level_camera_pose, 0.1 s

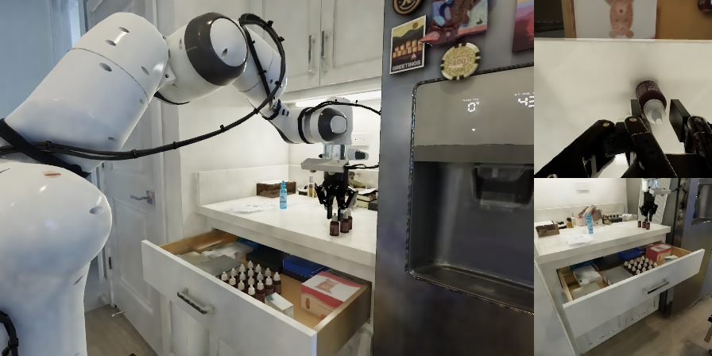R 207 217 837, 0 100 0, -72 0 69, 31. Camera 278, 0 12 99, 100 0 0
R552554459500600500428500569031

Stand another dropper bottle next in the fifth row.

R552554459500600500428500569000
